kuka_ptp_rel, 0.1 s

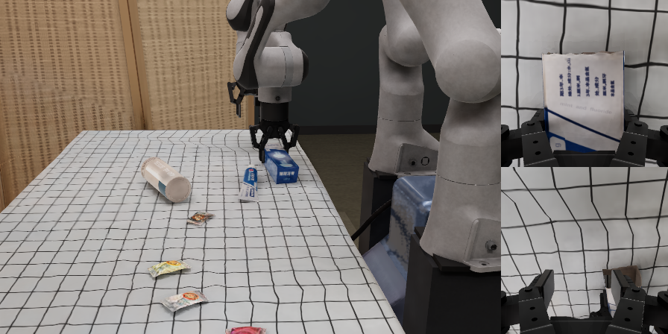R joints -1 6 -31 -139 31 126 -9, 394 -422 117, 1 42 -91, -100 1 0, 50. L joints -34 38 -25 -111 26 143 -38, 326 -277 24, 0 0 -100, -99 -14 0, 50. Camera 374 1181 438, 1 -96 -29, -100 -1 0

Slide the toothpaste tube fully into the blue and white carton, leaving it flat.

R: PTP_REL {A1 0.81, A2 -0.85, A3 0.72, A4 -1.30, A5 0.31, A6 1.11, A7 1.03}
L: PTP_REL {A1 1.59, A2 -2.12, A3 -0.63, A4 -2.34, A5 -0.65, A6 0.30, A7 0.96}
L: GRIP(10.2)
